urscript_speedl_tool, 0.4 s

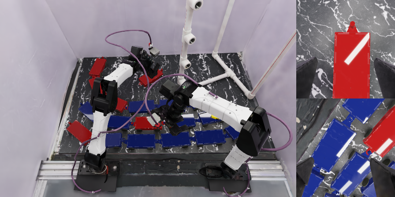R 56 772 333, -41 85 -32, -60 1 80, 91. L -21 845 752, 60 58 55, 64 6 -77, 92. Camera 939, -4 84 53, 100 5 0

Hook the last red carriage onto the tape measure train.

speedl(in_tool([0.000, 0.000, 0.000, 0.00, 0.00, 0.00]), a=5) # right
rq_move(0) # right
speedl(in_tool([-0.001, 0.001, 0.001, 0.01, -0.02, 0.00]), a=5) # left
rq_move(0) # left
